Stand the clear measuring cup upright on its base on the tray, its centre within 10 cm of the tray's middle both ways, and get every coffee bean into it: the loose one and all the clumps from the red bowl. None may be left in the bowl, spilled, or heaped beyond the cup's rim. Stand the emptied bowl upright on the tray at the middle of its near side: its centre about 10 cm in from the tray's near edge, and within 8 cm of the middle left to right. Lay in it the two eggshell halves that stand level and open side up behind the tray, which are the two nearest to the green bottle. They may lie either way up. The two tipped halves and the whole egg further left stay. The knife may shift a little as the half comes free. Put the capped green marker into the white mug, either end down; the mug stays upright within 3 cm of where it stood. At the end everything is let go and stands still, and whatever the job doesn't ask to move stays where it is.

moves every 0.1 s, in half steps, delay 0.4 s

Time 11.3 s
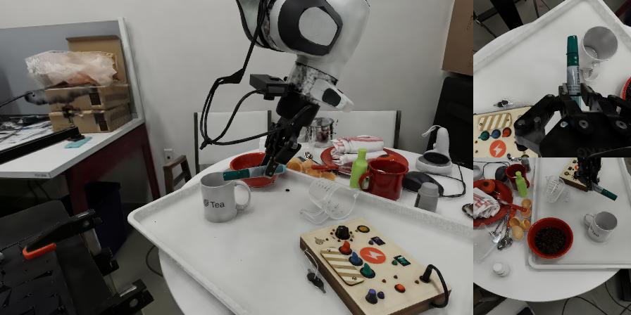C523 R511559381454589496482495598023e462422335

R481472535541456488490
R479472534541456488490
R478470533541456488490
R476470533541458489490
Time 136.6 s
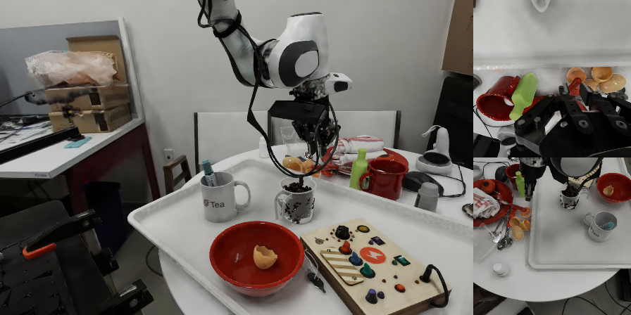C523 R552569424515598514432500574022e467446348

R504506500
R505502497
R505498496
R503496496
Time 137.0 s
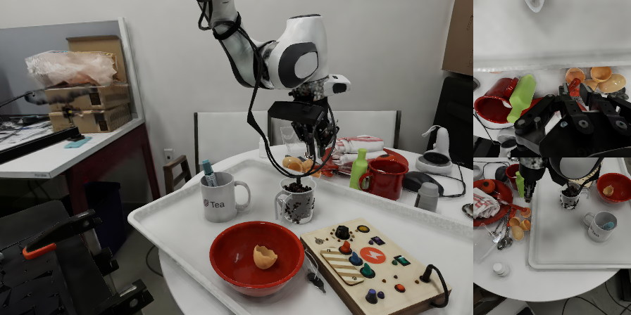C523 R551570425514598514434499575022e467447349

R501496497
hold
hold
hold
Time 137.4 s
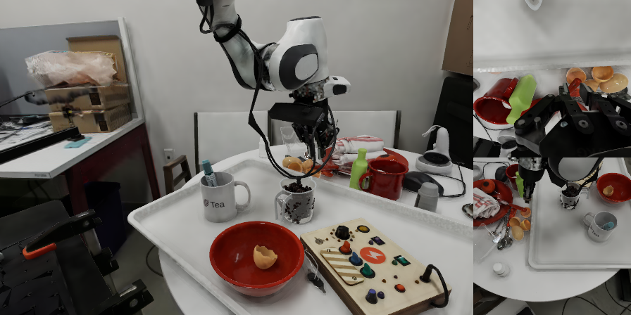C523 R552571425515598513434500575022e467448349

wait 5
R477514493500500500481
R455528490500500500481
R450548493500500500484
R453558498501500497493
R476554505
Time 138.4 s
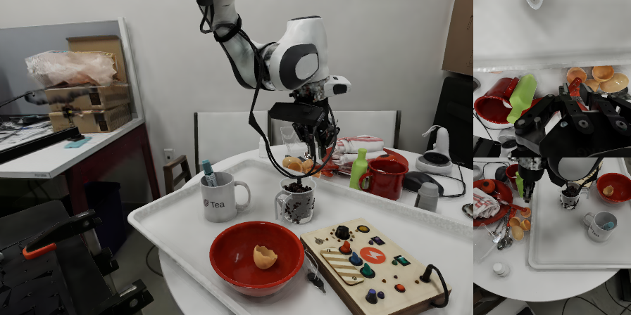C523 R552571425515598513434500575019e466448349

R499548512
R520536519
R535524528505500496498
R540516534505500496498
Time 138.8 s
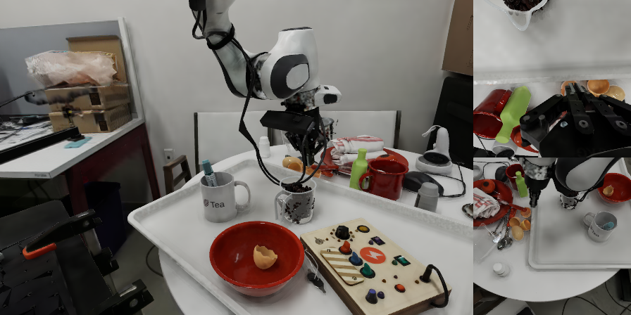C523 R545578424513598512434500575003e465449351

R536514534
R532514531
R531514528
R524514518
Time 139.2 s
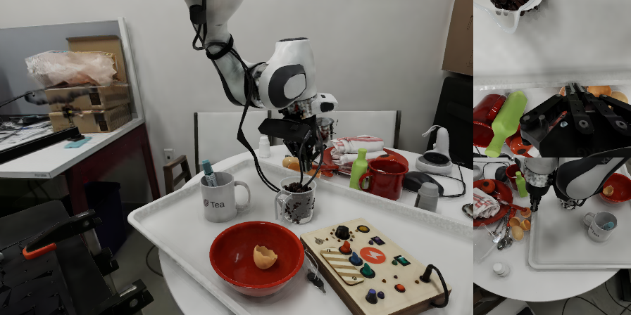C523 R546581426514598512434500575003e465453352

R518514509
R517514499502502499522
R520512491502502499522
R523510487502502499519
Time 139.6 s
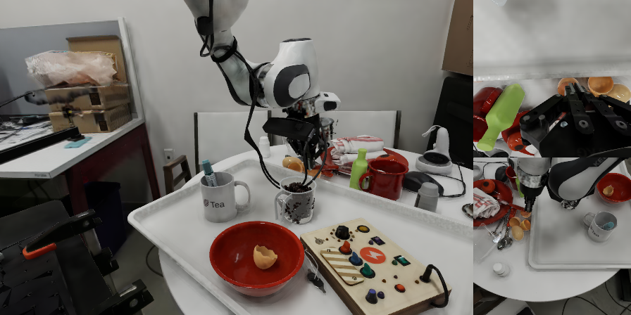C523 R549581429514598512434500575003e466457352

R523510487502500499510
R523510487
R521510488
R519512489
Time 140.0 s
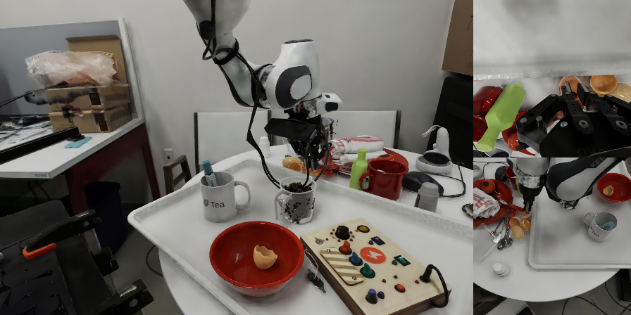C523 R550582428515598512434501575023e467458352

R514510493
R511510499
R508510503
R506510504
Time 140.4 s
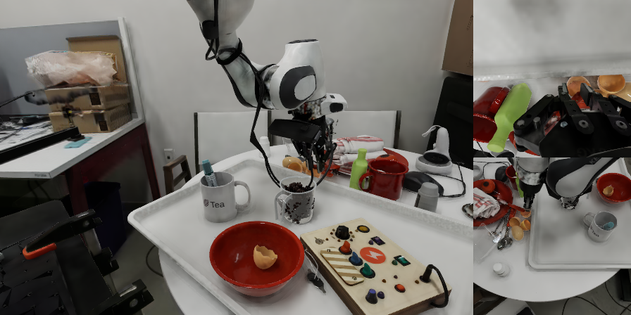C523 R553582426515598512435501576024e467458351

R506510504
R506510504
R506508504
R506506504
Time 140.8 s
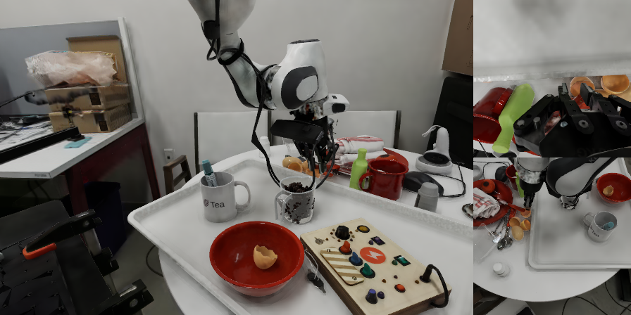C523 R553582425515598511435501576024e468459351

R504502505
R503500505
R501498506
R500498504
hold
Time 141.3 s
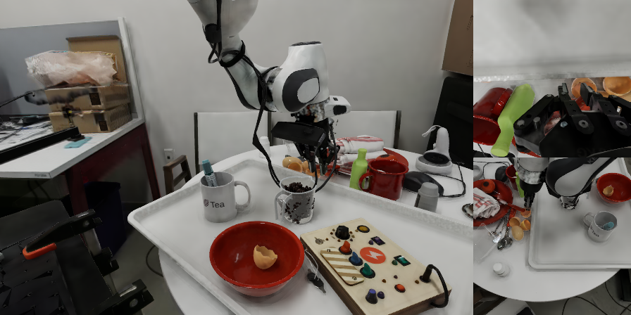C523 R554584425515598512434501575024e468460351

hold
hold
hold
hold
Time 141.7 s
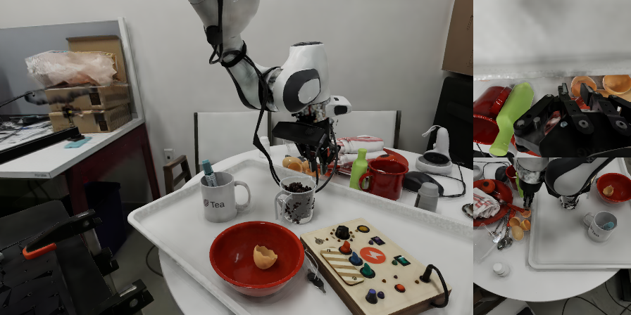C523 R554583426515598513434500575024e469460350

R501510502
R504518505
R508526507
R511528510
R511526508
R511522508
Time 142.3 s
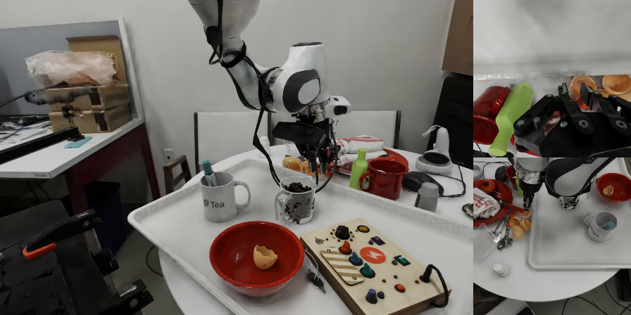C523 R554584426515598513434500575024e469461350

R505514502
R498508496
R498502496
hold
